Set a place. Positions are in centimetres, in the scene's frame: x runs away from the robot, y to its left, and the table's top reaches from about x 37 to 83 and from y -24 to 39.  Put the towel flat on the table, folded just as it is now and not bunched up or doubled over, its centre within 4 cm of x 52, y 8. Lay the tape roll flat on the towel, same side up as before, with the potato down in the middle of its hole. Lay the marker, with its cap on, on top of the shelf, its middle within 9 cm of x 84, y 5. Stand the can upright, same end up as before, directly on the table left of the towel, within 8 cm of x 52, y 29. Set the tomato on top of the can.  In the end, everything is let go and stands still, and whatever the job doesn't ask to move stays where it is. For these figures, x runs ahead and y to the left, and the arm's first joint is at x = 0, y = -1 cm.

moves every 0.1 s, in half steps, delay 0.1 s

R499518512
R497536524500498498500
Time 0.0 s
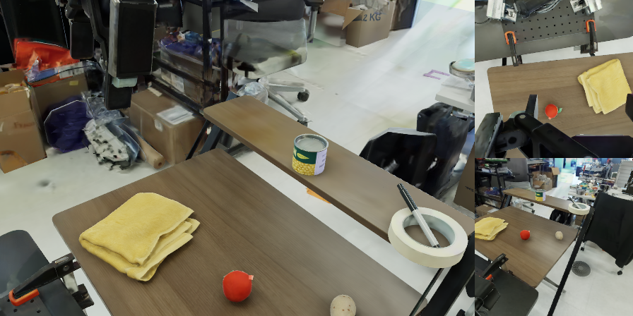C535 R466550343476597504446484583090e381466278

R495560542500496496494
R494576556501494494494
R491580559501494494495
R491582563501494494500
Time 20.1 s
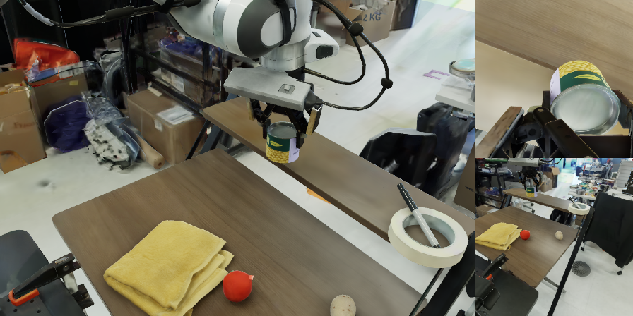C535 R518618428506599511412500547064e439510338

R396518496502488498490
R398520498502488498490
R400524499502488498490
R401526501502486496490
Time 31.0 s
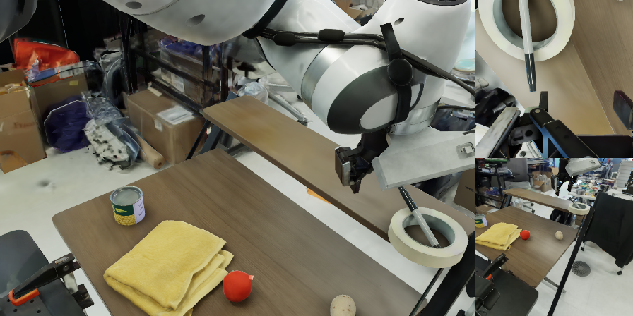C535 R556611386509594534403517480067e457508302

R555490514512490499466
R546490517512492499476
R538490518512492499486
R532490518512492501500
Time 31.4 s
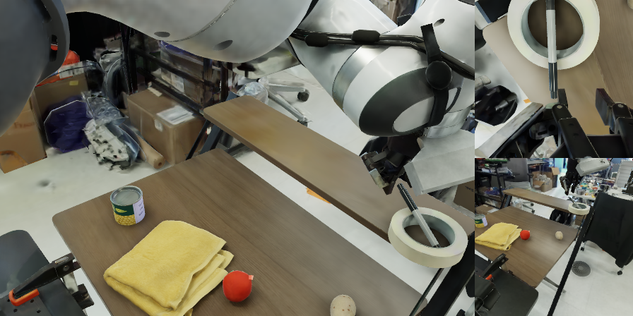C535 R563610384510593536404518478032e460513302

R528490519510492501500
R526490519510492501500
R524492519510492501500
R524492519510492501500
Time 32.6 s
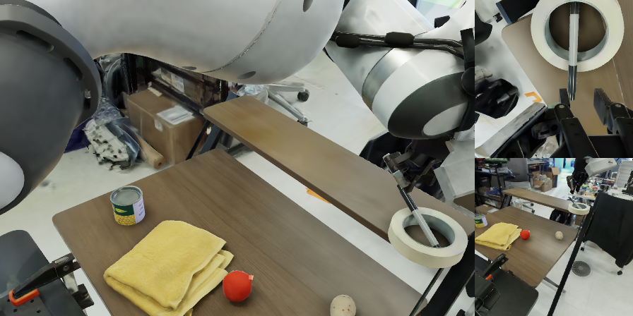C535 R568609385508591540405519476032e462519302

R501498508
R502500504
hold
hold
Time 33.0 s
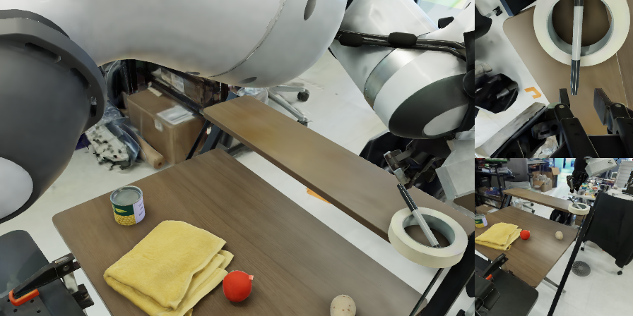C535 R569608386508591541405519475032e462520303

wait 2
R501526512
R503554525498502500500
R505554527
R509560525
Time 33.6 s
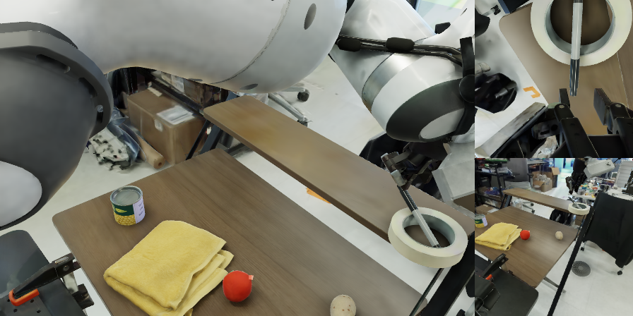C535 R568611388507591542405518475032e463522304

R515556524498504496500
R520544516498506496500
R521534512499506494500
R521522506499506494500
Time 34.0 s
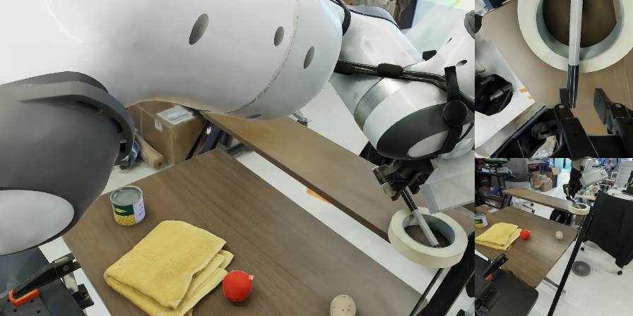C535 R567619392505591541405517474032e464528307

R520514504499504494500
R518508500497504494500
R516504498497504494500
R514504498496504496500
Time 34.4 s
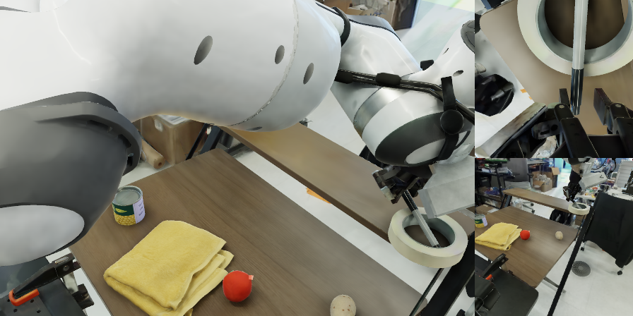C535 R568621393506591542405518475032e464531308

R512502497496504496500
R513502495496504496468
R511502495496504496468
R508502497498504496471
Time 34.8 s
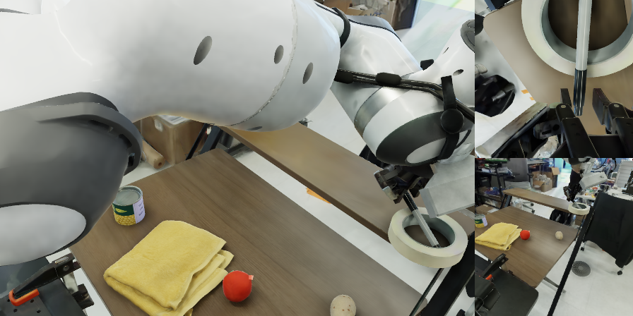C535 R569621393507591541405518475024e464531309

R504504498498504498481
R502502498498502500488
R498500498498502500488
R493482505500500500488
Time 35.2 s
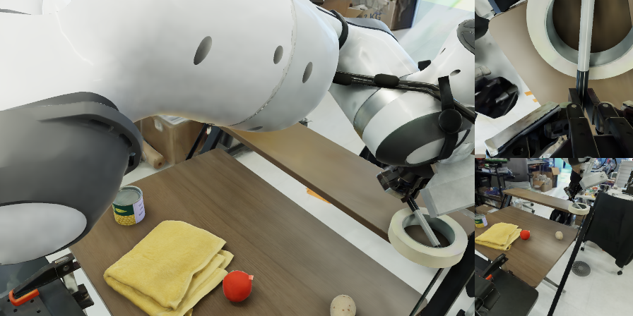C535 R570621393509591541405520476012e464531309

R490466513
R481434524
R474404533
R475414525
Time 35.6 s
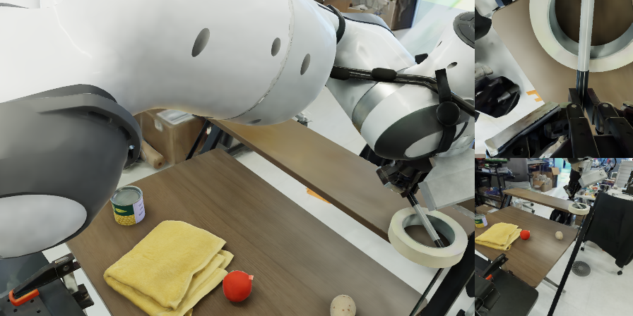C535 R570617396510591541405521477012e463530310

R472440513
R472470499497498506490
R473490489497498508490
R473498487497498508490
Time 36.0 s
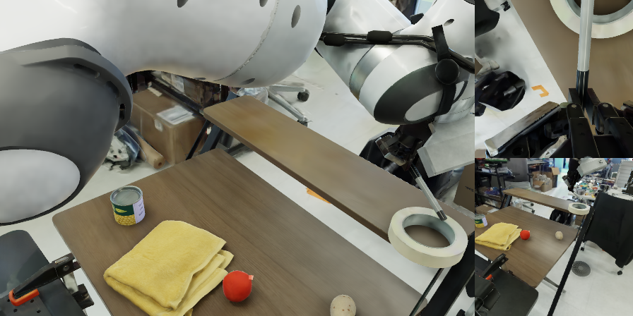C535 R570610399512590542405523478012e462526311

R475496487497498508490
R479494488497498506490
R483490490
R489492495
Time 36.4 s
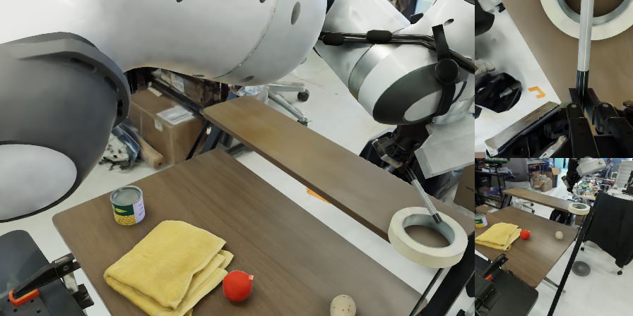C535 R568610398510591540405520477012e462525311

R492494499
R496498504
R497502506
R501502506
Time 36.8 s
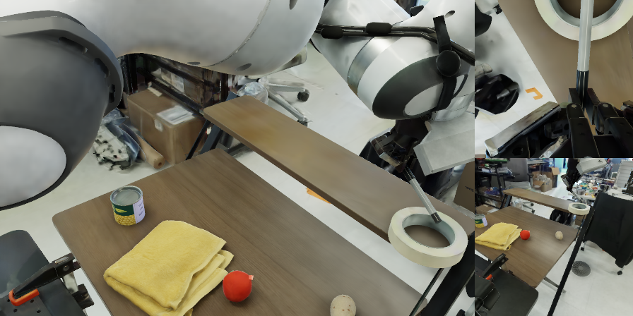C535 R567609397509592539405519476012e462523310

R503502506
R504500504
R506500505
R506500505
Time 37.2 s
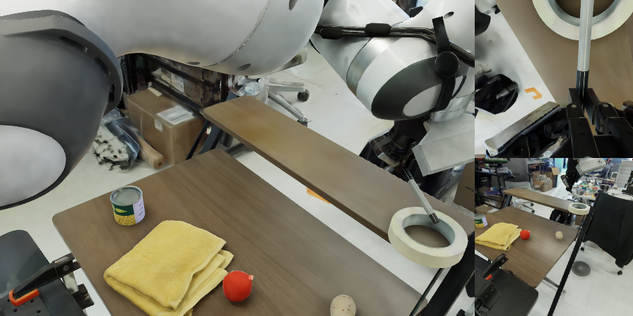C535 R566609397508591540405519476012e461523310

R506500505
R506500503
R506500503
R506500503
R506500503
R506502503
R506502503
R506502503
R492506517498496498490
R479512530494494497490
R460518550491490495490
R444524564485488490490
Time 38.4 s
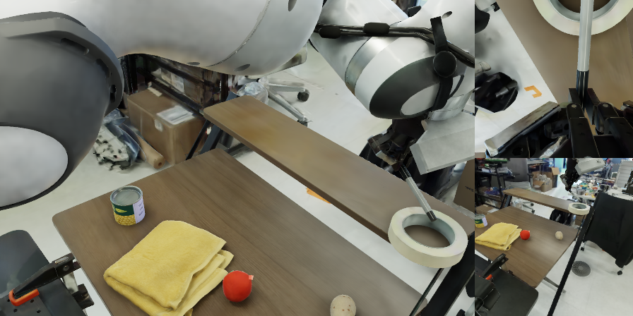C535 R564609400507591540405519475012e461523312

R447524558483488490490
R444528554477488487490
R442528546475490487490
R445526542475492487490
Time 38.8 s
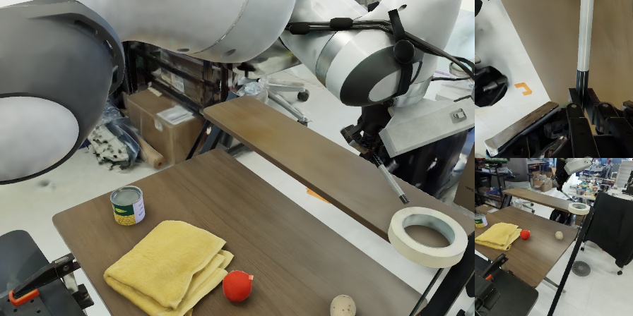C535 R556613412507593537408520467012e459523318

R441524542475492487490
R441522542473490487490
R443518540475490487490
R443518540476492485490
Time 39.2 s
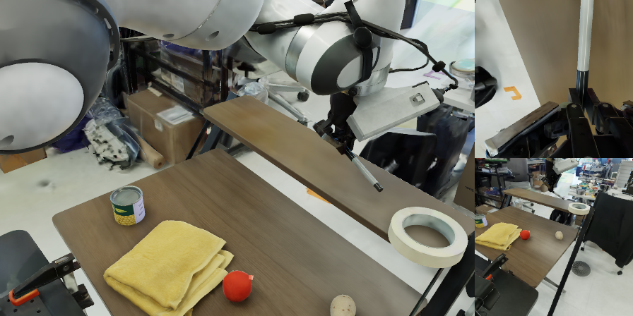C535 R546617423509595530411521459012e455524325

R445518538475492487490
R452518533475492487490
R465514520479496488490
R479520508481496490490
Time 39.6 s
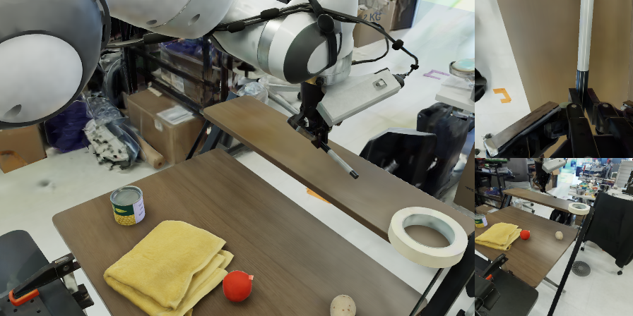C535 R537619432511596524415522452012e452524331

R490526499481498490490
R497530494483498492490
R501530494483500492490
R502526496485500492490
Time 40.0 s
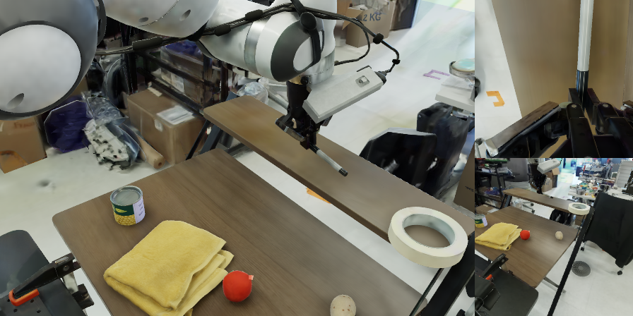C535 R534623434512597520417521449012e450525334

R504520496487500492490
R504518496487500492490
R504516496487500492490
R504516496487500490490
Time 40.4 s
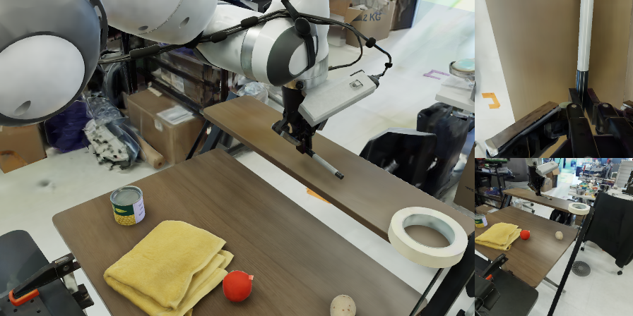C535 R532626435513597518418521447012e449528336

R507512495487502492490
R509508493489502493490
R511504489491504493490
R512502487491504493490
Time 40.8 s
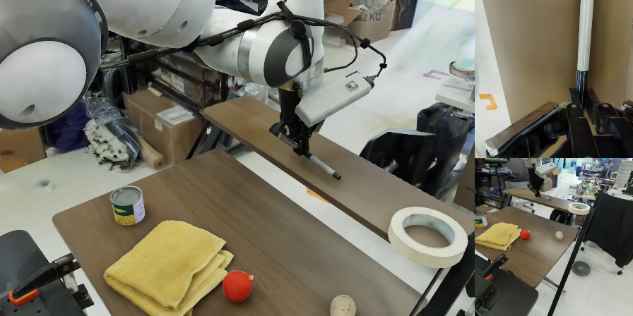C535 R532627436513598517419521446012e449529337

R512500485491504493490
R512500487491504493490
R507500489493504495490
R505500494494502497490
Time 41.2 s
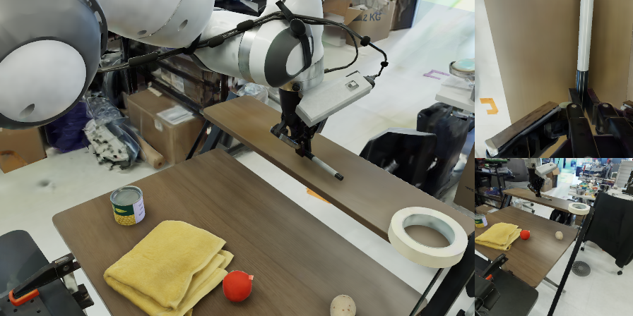C535 R533628435516598514418521446012e449529338

R502500496
hold
hold
hold
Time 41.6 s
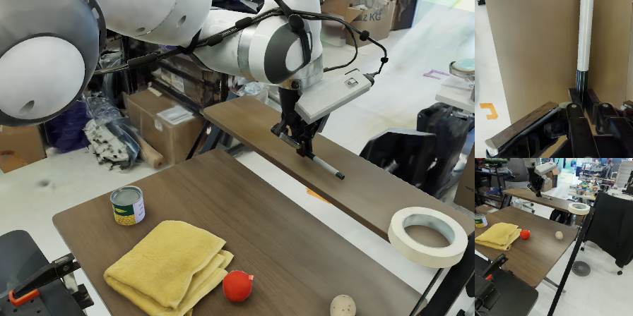C535 R533627434517598513418521446012e448530338

hold
hold
R500508500
R500514500
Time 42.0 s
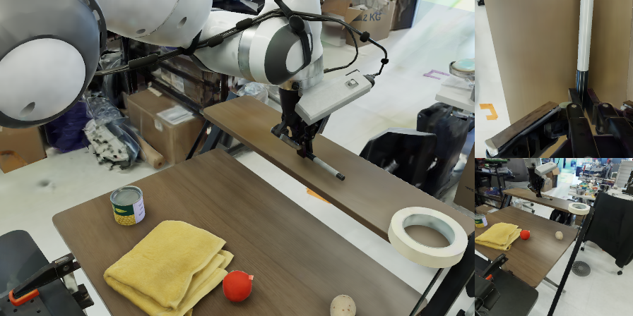C535 R533628434517598512418521447012e448530338

R500514500
R500512502
R502506502502500500514
R502504504502500498514
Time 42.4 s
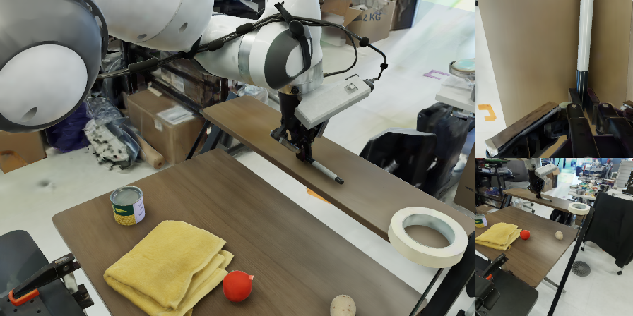C535 R533630434516598512418520447012e448531338

R502500504502500498514
R500500504502500498505
R500482502
R500462502
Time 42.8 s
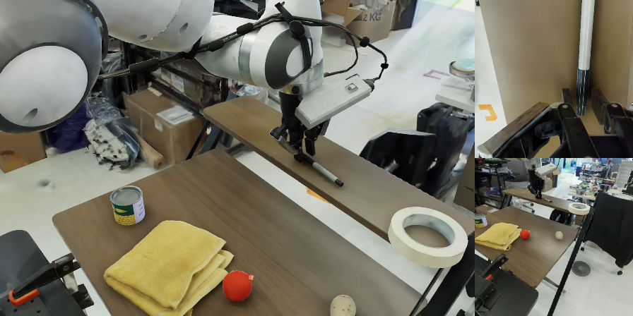C535 R533630434516598512418520447026e448531338

R511444477500500502500
R520428450
R527438423495500507505
R531452405495500509505
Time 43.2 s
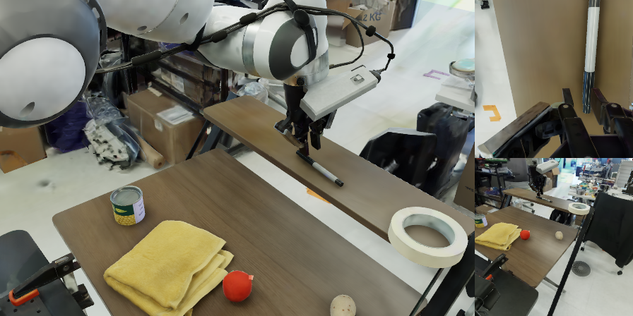C535 R538623431518598512417521448027e449529337

R523472400495498511500
R515484401496498514500
R509486404498496516500
R506484410498496516500
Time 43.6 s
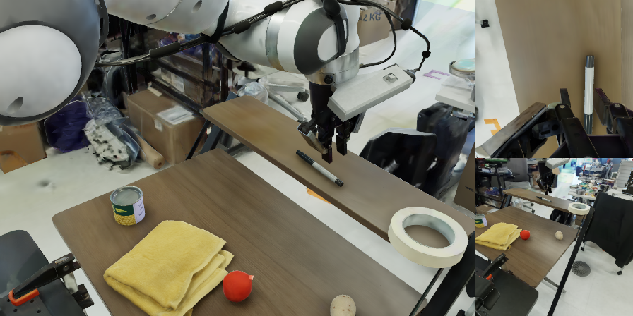C535 R546620416516598507415517450031e452525331

R506480410500496516506
R506480410500496516506
R506480414500496514505
R506480414500496514500
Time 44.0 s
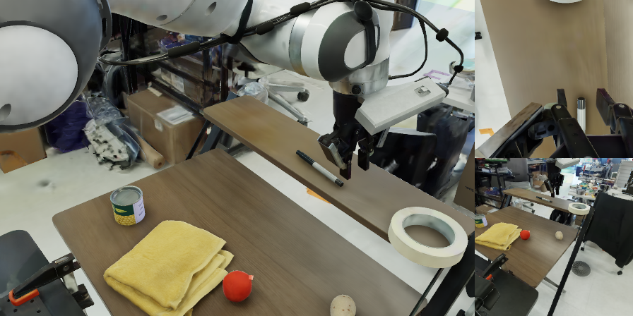C535 R553619403512599504414513451037e455523326

R506480414500496514500
R506480416500496516500
R508480414500496516506
R511480417500496514506
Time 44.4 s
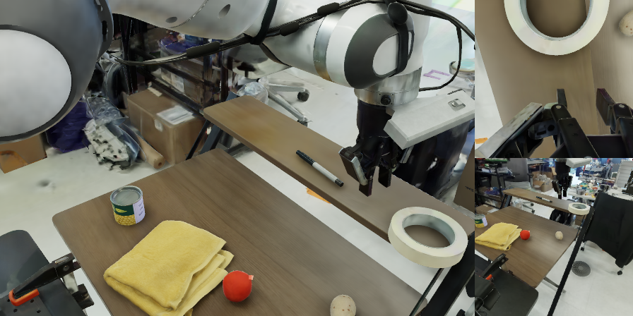C535 R557618390508600501413508452038e457522321

R515480423503496512505
R508482447503496510500
R505482456503496510500
R502484466503494508500
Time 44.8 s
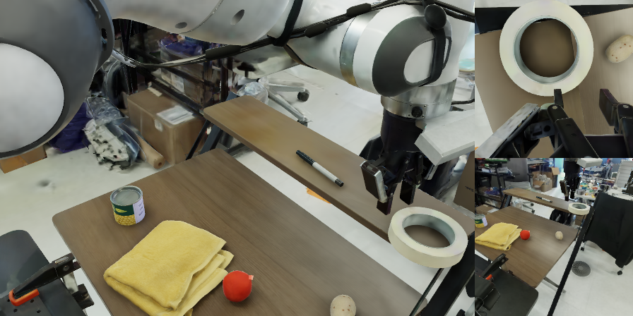C535 R561617379505600499412504453043e458522318

R503486470505494509500
R503490474505494509500
R503492476505496509500
R502494482505496507500
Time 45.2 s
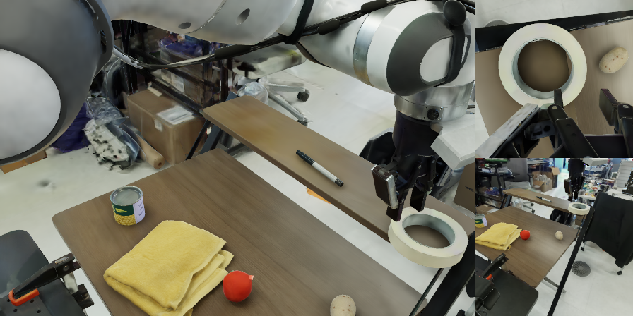C535 R563615373503600497411502453043e459522316

R501496488507494507500
R501498490507494507500
R501498490507494507500
R503500490507494507500
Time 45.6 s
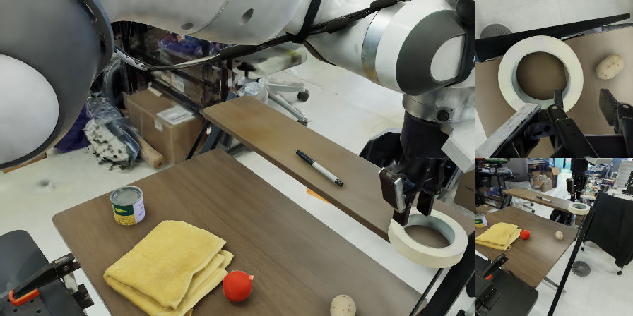C535 R564614370503600497411501454043e459523315

R500500496507494505500
R498500502507494505500
R495500506507496505500
R495500507507494505500
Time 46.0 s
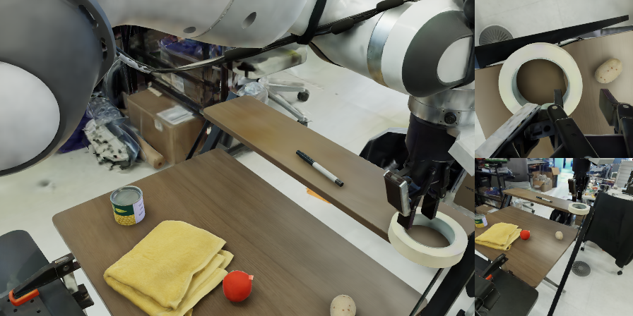C535 R565614369502600496411500454043e460523315

R495500507507494505500
R493500507507494505500
R496500504507496505500
R498500502506498503500
hold
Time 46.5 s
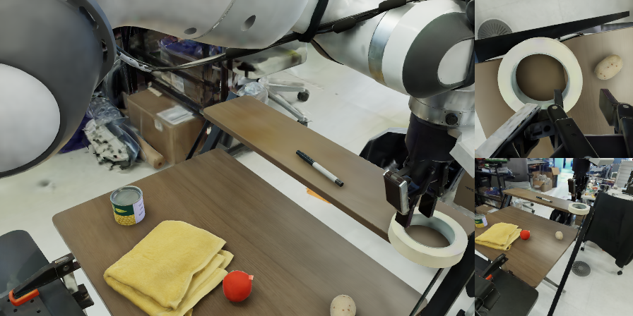C535 R564614370500600500412500452043e460523315

hold
R500530502
R502560502
R502564502
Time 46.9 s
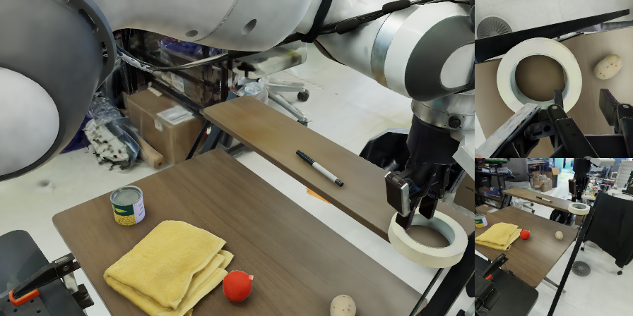C535 R564616369499600500412499452043e460524314

R508568503
R510562503
R514548504
R513536506
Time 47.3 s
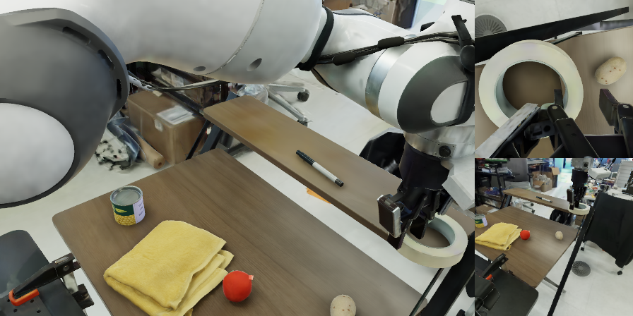C535 R563626369498600500412498452043e461528315

R513522506
R513512506
R513504506
R511502505
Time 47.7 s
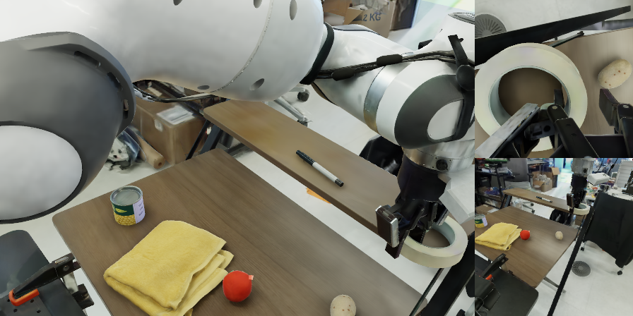C535 R563629369498600501412498452043e462531315

R511500505499500494460
R509498505498500496460
R507498505498500496460
R506498503498500496470
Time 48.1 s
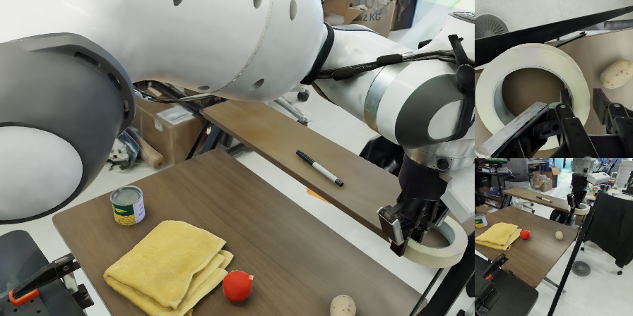C535 R564629370499600501412499452025e462531315

R504498500498500498480
R504498500498500498480
R504484500498500498480
R504472500
R504446500
R500422498
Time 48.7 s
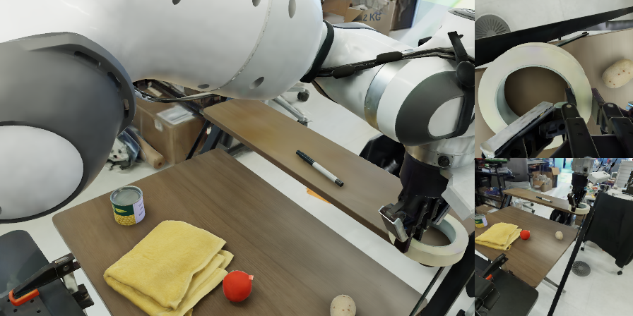C535 R565627370500600501412501452020e462530315

R494430495
R489444495
R485466494
R483482494
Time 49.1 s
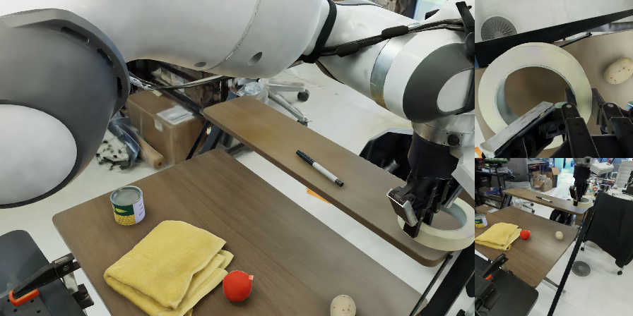C535 R567620371502600501412502452020e461528315

R483488494
R483490494
R485488494
R488488497
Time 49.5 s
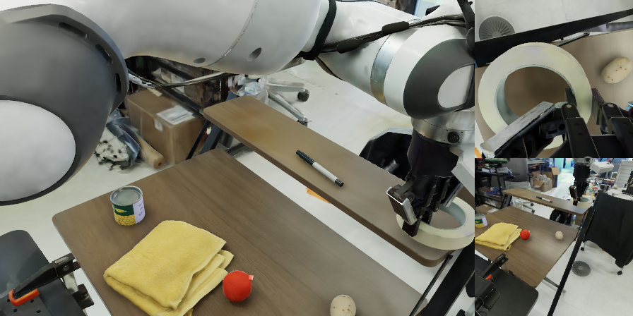C535 R566620370501600501412501452020e461527315

R490492497
R492496497
R494500497
R496502498
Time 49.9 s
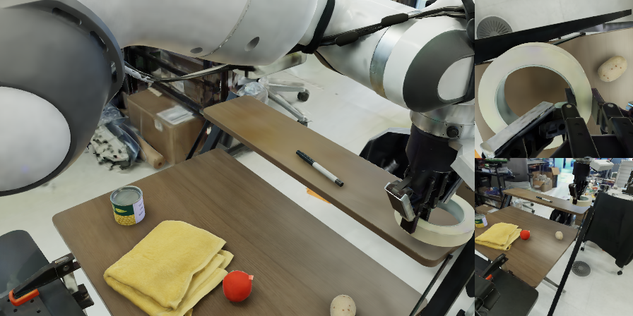C535 R564618370500600500413500451020e461526315

hold
R502502498
R504502498
R506500501
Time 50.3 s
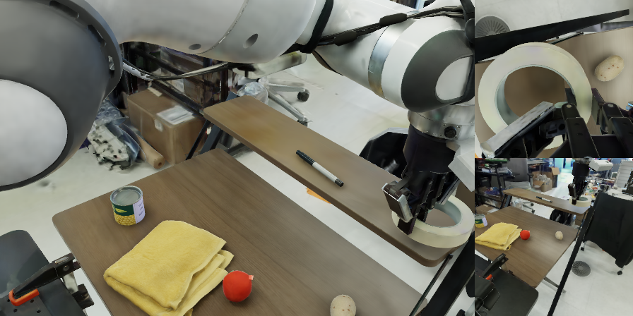C535 R564618370499600500413499451020e461525315

R506500501
R506500503
R504500502
R504500504
R504500504
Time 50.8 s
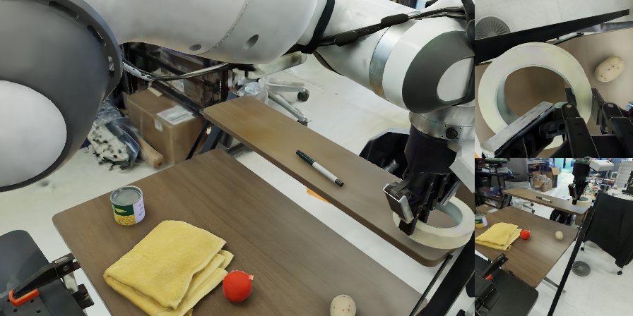C535 R564618369499600500413499451020e461525315

hold
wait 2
R479504506500504500490
R459508509500506500490
R428512512500508500490
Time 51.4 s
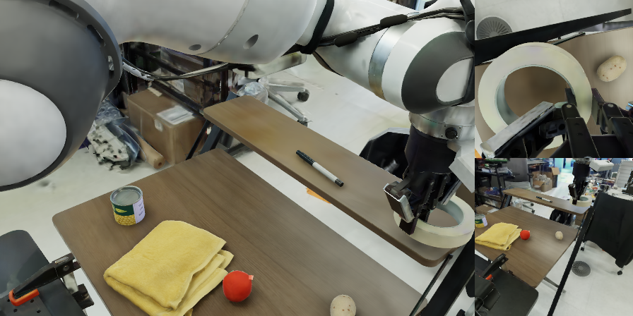C535 R564619370500600501412501453020e460523315

R406510511498510502490
R394506510498510502490
R384502507498512502490
R380502507498512502490
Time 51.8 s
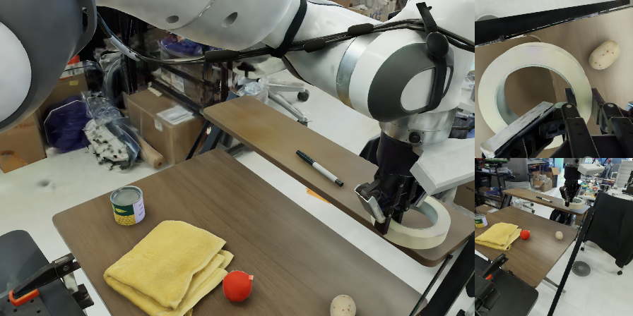C535 R553622374501600501409501458020e457514314

R379502506498512502490
R405500501498508502490
R407502502498508500490
R407504504498508500490
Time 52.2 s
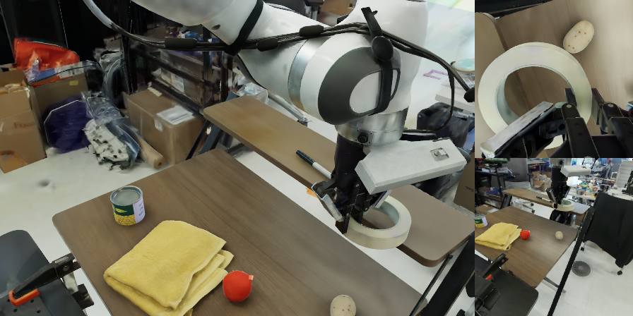C535 R540623375500600501407500464020e452505313

R398510509498510500490
R416504509498508500490
R414506510498508500490
R414508510498508498490
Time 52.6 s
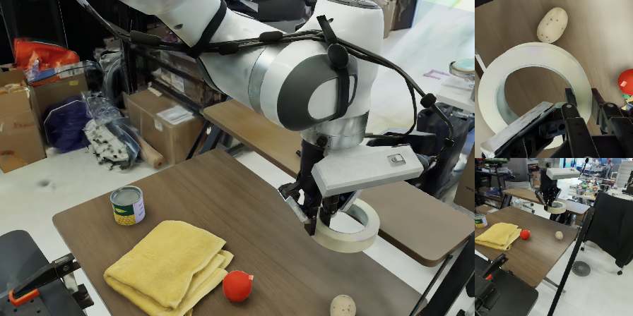C535 R529626377499600500405499468020e448500313

R404512511498510498490
R425508508498506498490
R423508507498506498490
R420508509498508498490
